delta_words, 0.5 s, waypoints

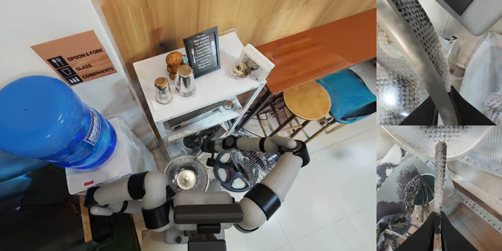R 91 1073 280, -50 86 11, -87 -50 2, 7. L -100 1224 56, 19 91 36, -74 37 -55, 11. Camera 680, 1 93 36, 100 -1 0

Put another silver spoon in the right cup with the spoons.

R left 45 down 30 near 70 tipnear 33 ccw 3 tipright 1 close 7 L right 0 tipaway 0 close 11
